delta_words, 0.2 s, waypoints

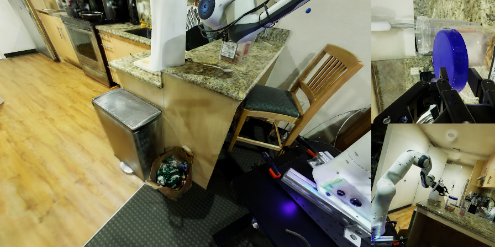R 257 133 873, 54 28 79, -16 96 -23, 32. Camera 310, 5 67 74, 100 -7 0

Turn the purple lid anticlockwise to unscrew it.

R right 3 down 3 away 10 tipnear 1 ccw 1 close 1
